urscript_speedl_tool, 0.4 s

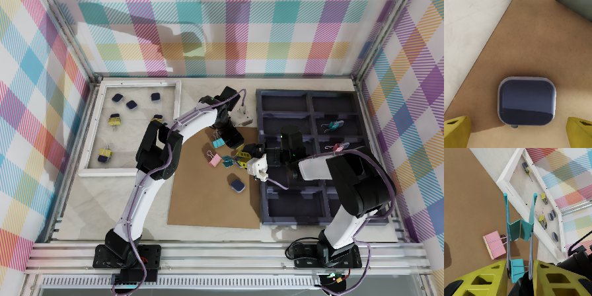R 55 849 464, -94 30 16, -17 -82 55, 17. L 33 935 606, 31 94 17, 49 0 -87, 73. Camera 960, -1 86 51, 100 1 0

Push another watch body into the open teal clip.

speedl(in_tool([-0.001, 0.000, 0.000, 0.00, 0.00, 0.00]), a=5) # right
rq_move(255) # right
speedl(in_tool([0.001, 0.000, 0.000, 0.00, 0.00, 0.00]), a=5) # left
rq_move(54) # left
